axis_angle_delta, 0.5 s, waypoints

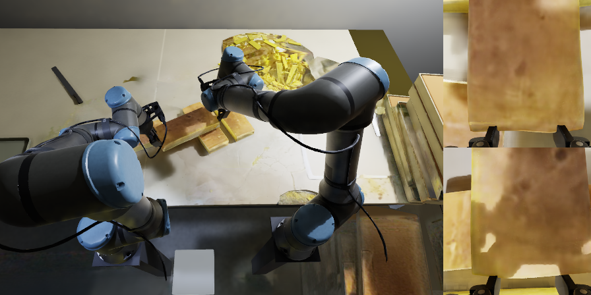R 525 -34 78, -12 23 -97, 89 45 -1, 58. L 398 212 79, 11 -23 -97, -89 -45 1, 58. Camera -187 -28 988, 51 -3 -86, -2 -100 2

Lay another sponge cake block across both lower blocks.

right position: 0.3 -3.4 0.0; rotation: -0.07 0.92 0.39 0.2; gripper: 5.8
left position: 0.3 -3.4 0.0; rotation: -0.05 -0.73 0.69 0.8; gripper: 5.8
